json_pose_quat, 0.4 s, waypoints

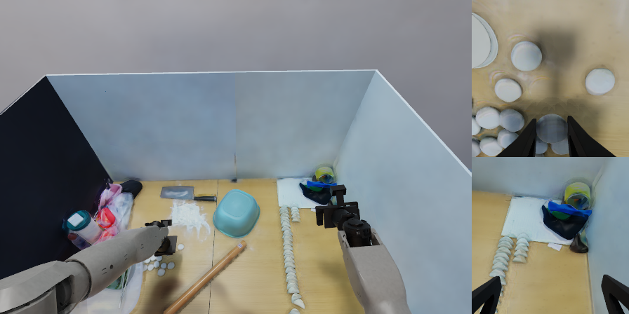R 594 -277 290, 78 -7 -62, 3 -99 14, 89. L 539 349 37, 9 1 -100, 4 -100 -1, 26. Base. Camera 157 61 1020, 68 0 -73, 0 -100 0
{"right": {"position": [0.594, -0.277, 0.290], "rotation": [0.060, 0.899, 0.043, 0.432], "gripper": 0.089}, "left": {"position": [0.539, 0.349, 0.037], "rotation": [0.006, -0.999, -0.019, -0.043], "gripper": 0.026}, "base": [0.000, 0.000, 0.000]}

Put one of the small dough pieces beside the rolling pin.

{"left": {"position": [0.493, 0.324, 0.033], "rotation": [0.002, -0.994, -0.105, -0.042], "gripper": 0.025}, "base": [0.000, 0.000, -0.001]}
